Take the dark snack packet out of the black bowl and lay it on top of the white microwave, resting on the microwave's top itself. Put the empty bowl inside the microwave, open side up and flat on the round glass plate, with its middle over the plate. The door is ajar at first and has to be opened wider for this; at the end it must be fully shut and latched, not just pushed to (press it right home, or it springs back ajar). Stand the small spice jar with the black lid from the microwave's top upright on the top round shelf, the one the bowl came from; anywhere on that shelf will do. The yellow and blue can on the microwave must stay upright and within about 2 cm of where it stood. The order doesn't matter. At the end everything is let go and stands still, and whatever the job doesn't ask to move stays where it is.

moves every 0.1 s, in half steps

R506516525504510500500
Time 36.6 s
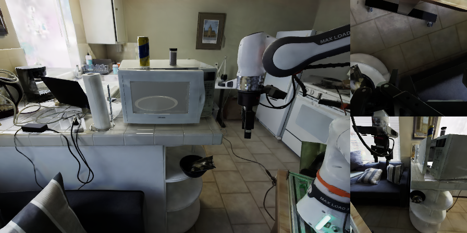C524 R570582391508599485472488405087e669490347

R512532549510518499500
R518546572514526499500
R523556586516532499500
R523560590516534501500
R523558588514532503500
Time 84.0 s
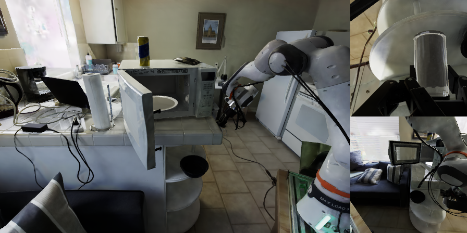C524 R574638510448585511474497403043e610510410

R479576565504496524490
R473576566504496526490
R471572564506496529490
R463572563506496531490
R459570563507496533490
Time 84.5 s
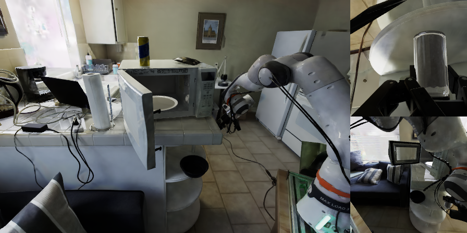C524 R568651520437577511479496402043e610525422

R457566563507498533490
R447562560509500533490
R439558557509500535490
R438552553511502535490
R436552553511502535490
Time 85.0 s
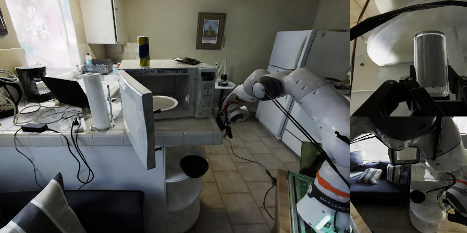C524 R556663527424564513481498402043e611542431

R440550551509502533490
R446546548510504531490
R465530541506504523490
R473524536507504519490
R479518534505504516490
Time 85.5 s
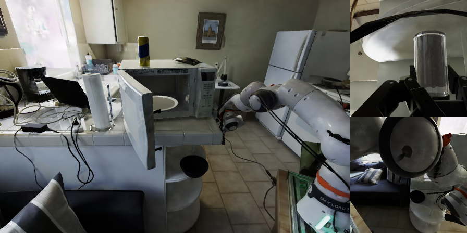C524 R547672531417554514482499402043e612557435

R481514533505506516490
R484514529505506514490
R492508523503506512490
R496506522503504510490
R500504522501506510490
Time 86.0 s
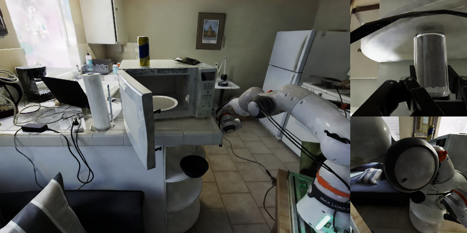C524 R543676533415551515483500402043e612564435

R500502522501506510490
R498504520501506510490
R498506520501506508490
R501504518499506508490
R505502516499506508490
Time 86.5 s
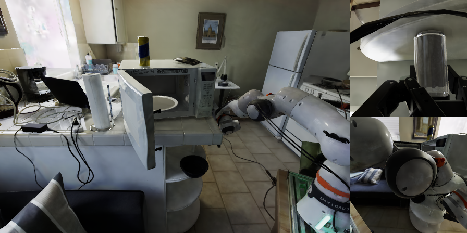C524 R541678534414549515483501401043e612568435

R509502515500506506490
R511502513498506506527
R513502511498506506527
R513502511498506506527
R513500509498506506520
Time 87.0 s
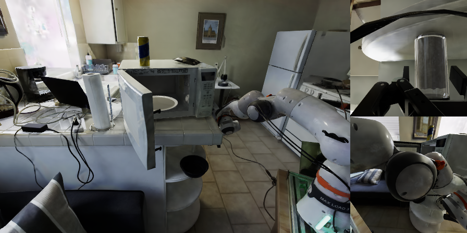C524 R541678535414548516482500402064e613569436

R509498509498506504510
R504496506
R498494502
R494496498
R494498496
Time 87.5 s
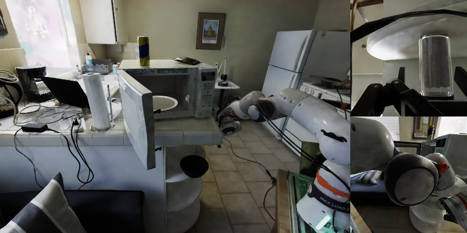C524 R542678536413546518480499402070e614570436

hold
hold
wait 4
R504502500
R504500500
R504500498
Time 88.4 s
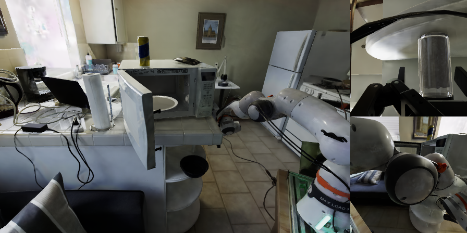C524 R542678536413547518480499402070e614570436

hold
hold
hold
hold
R525484490
R552470482
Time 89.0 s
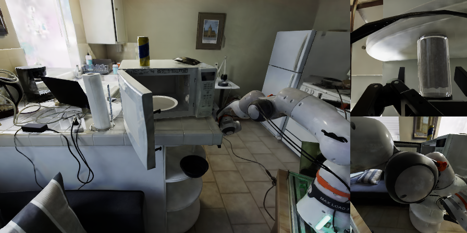C524 R543678535414548518479499402070e614568436

R556466480
R563456467498500502500
R564450451496500504500
R565450437496500504500
R561450421494500506500
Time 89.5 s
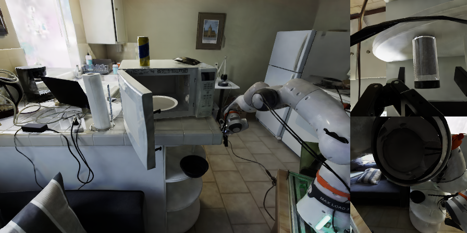C524 R555673531416551519476496403070e617555436

R553450410492502505500
R546450403490502505500
R532454396488502505473
R523458391488504505473
R517460391488504505476
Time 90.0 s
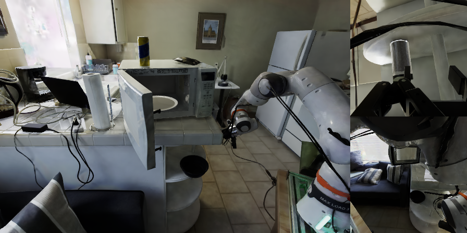C524 R564668516417553518472488405051e620539433

R507466388487506507487
R499472388485506509500
R493476391485506509500
R487480393485508509500
R482482398487508509500
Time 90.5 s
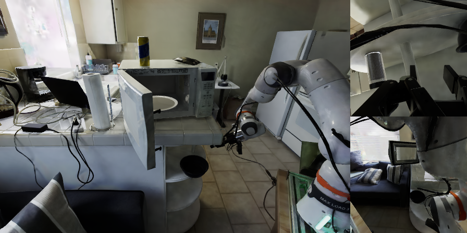C524 R566667496417554517465476409043e621528428

R479482406489508509500
R481484432493504507500
R480484444495504508500
R479484456495502508500
R477486462497502508500
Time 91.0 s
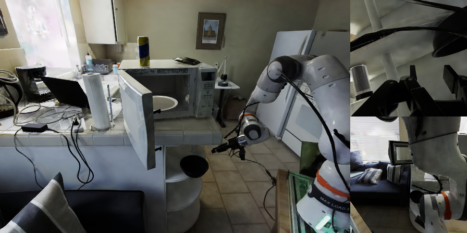C524 R566667482417554517461467414043e621523426

R476488468497502508500
R476488476499500508500
R477486482501500508500
R477486486501500508500
R477486488501500508500
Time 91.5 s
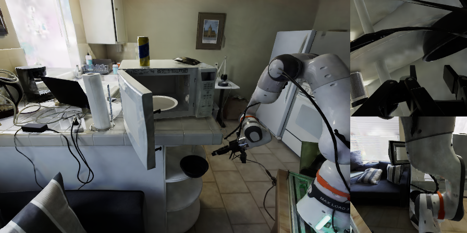C524 R565667476417554517459464416043e621521425

R477486490503500508500
R475484492503498510500
R476484496503498508500
R478484502505498508500
R479484508505498508500
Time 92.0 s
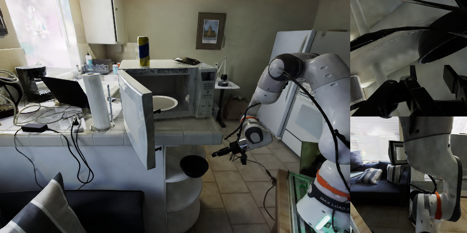C524 R565668473417553517459462417043e621521424

R477484510506498506500
R479484510506496506500
R479484510506496506500
R481486509506498506500
R487492509504498504500
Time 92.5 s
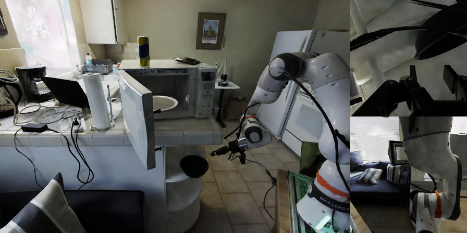C524 R562666474416551517460462416043e621520424

R495498510
R499502508
R504504506
R504506502
R502506500
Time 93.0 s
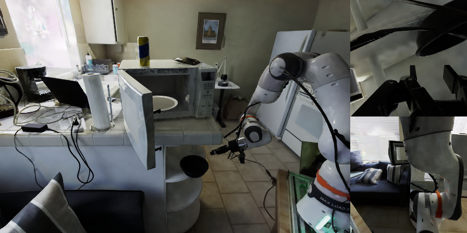C524 R562665475415550518460463416043e621520424

R498506498
R498508496
R498508496
R498506498
R500504500
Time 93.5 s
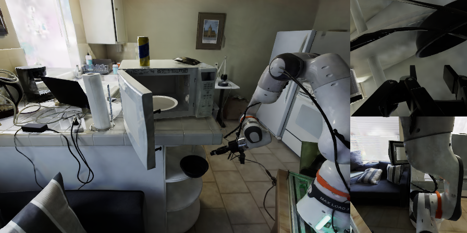C524 R562665475415550517461463416043e621521424

R500502500
hold
hold
hold
R473510512502502504500
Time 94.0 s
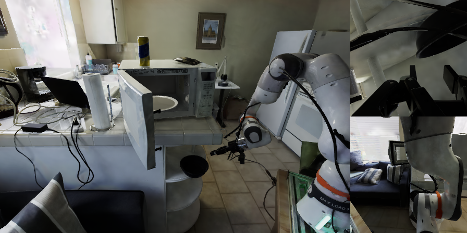C524 R562665475415550517461463416043e621522425

R448518524503506508500
R440524527503508510500
R429538528503510510500
R423548530503510510500
R440542525501508508500
